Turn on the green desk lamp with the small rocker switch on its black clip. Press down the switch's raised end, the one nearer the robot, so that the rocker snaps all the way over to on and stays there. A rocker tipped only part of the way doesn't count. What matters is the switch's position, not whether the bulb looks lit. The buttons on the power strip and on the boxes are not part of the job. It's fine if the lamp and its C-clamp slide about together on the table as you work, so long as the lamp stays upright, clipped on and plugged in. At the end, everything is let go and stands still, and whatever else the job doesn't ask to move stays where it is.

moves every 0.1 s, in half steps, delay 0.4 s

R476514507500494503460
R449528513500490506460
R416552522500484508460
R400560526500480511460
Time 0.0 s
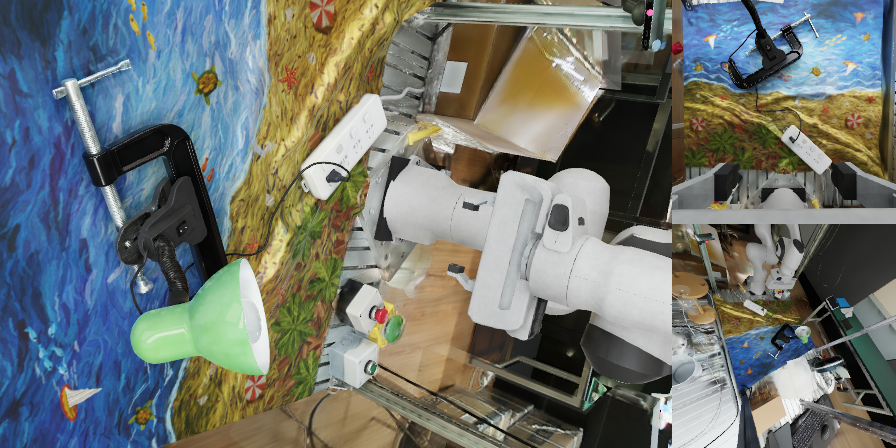C644 R670585168503600500531499595078e776496132

R398564526500478514482
R401566523498478513500
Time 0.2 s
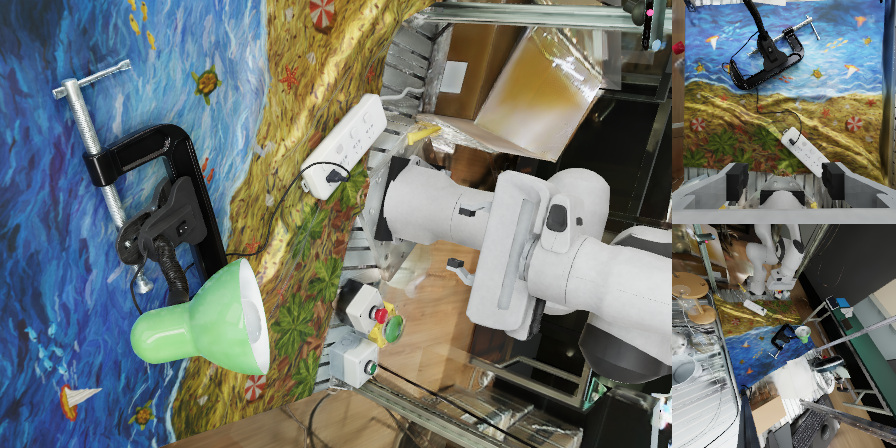C644 R667586169501600500528499596051e773495134

R402570519498478513500
R402572519500478511500
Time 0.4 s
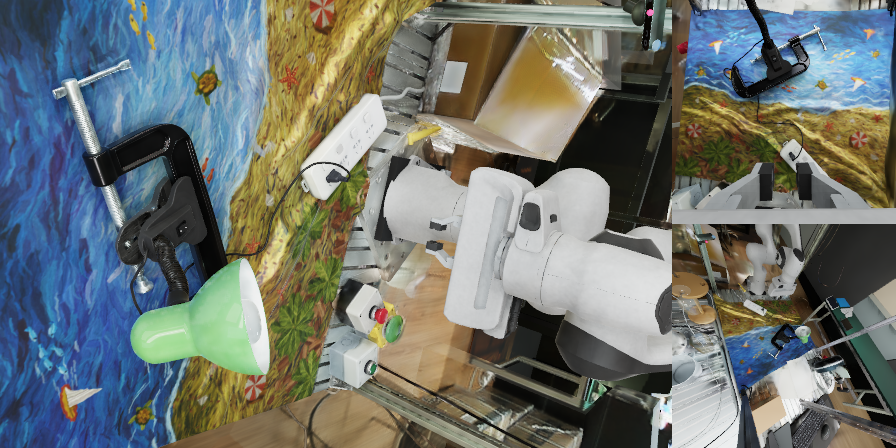C644 R658592171498600500522500598009e762492138

R406578515501480513500
R409580512498480513500
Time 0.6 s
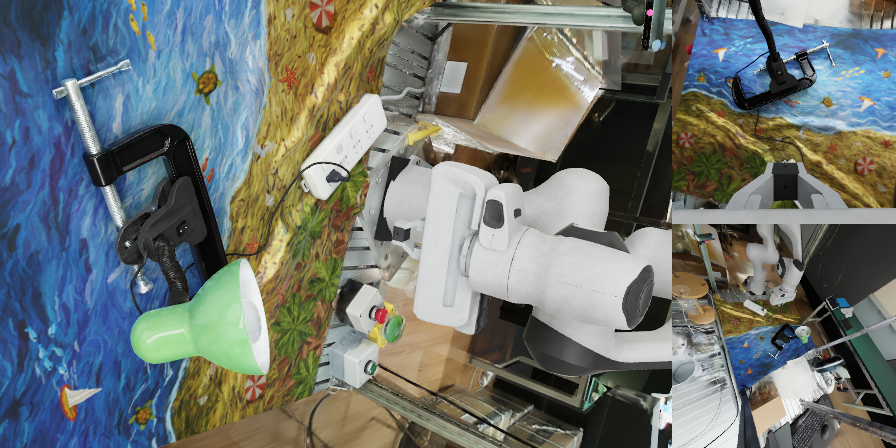C644 R645601174492600500511501599000e746490144

R416584508498480513500
R422584505498480513500
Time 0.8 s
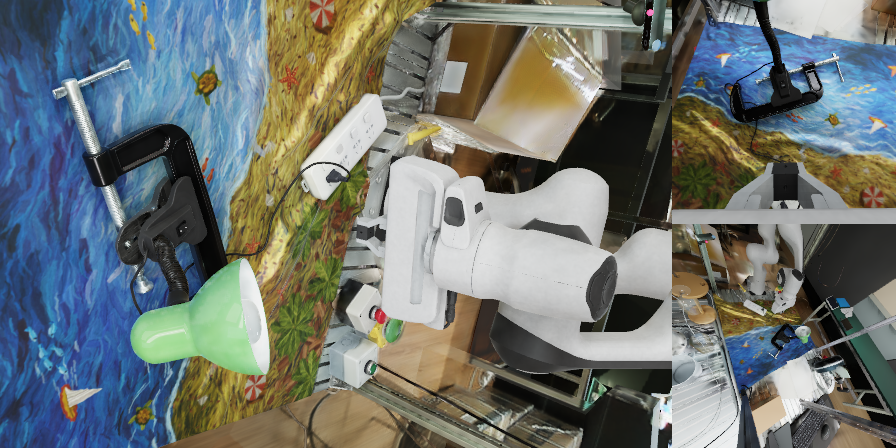C644 R637607175489599499505501600000e736491146

R438574502500482511500
R450568500500486508500
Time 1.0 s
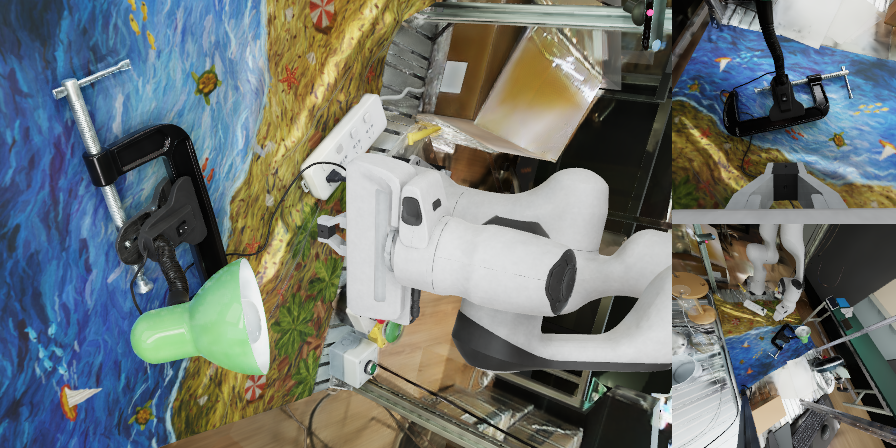C644 R628615177485599499497501600000e723494149

R468544498500490506500
R479530498500494506500
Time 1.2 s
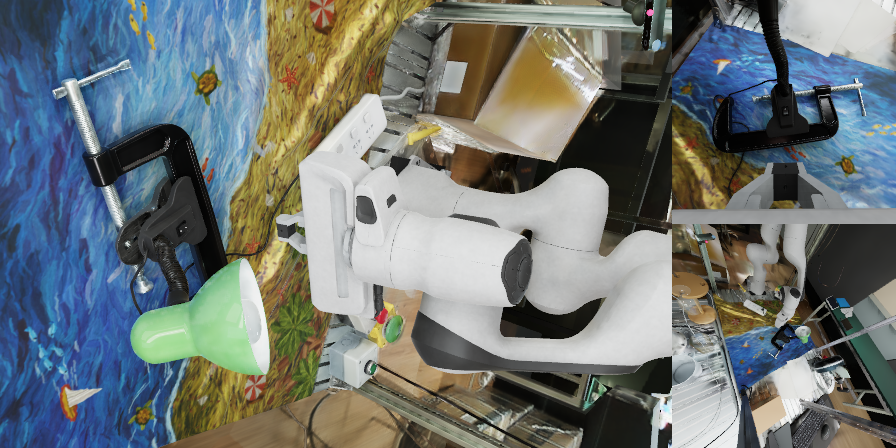C644 R620624177480598497489501599000e711498152

R492510500
R496502501
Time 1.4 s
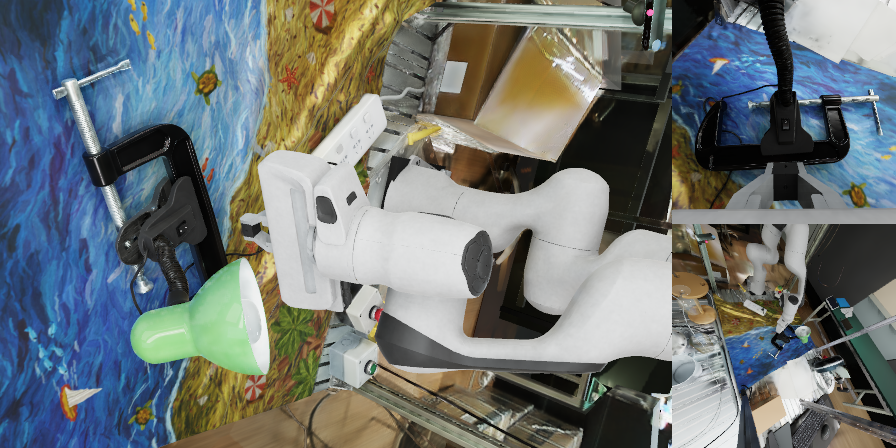C644 R614632177477597496483500599000e702504154

R499500501
hold
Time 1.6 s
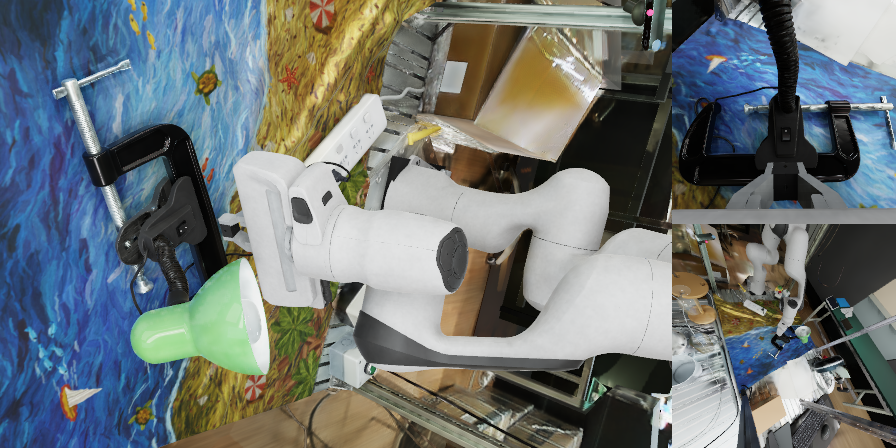C644 R611636177476597495480500598000e698507156

hold
hold
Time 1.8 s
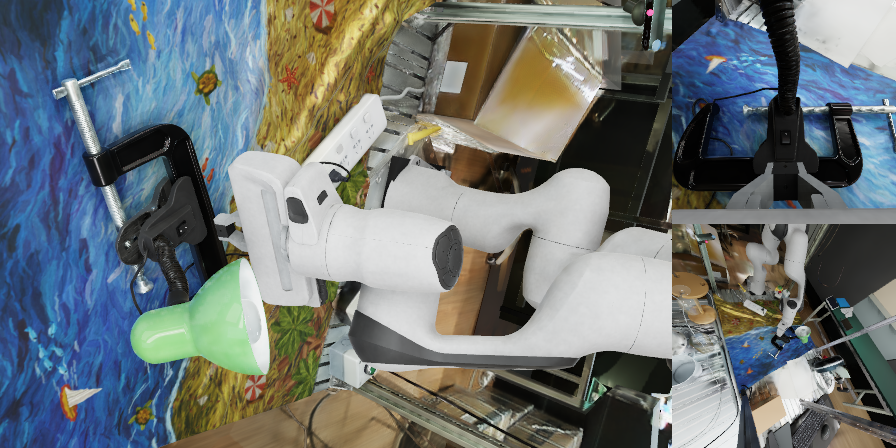C644 R610637177475597495479500598000e697507157

R489516497
R480528497
R477528497
R486522500
R493516498
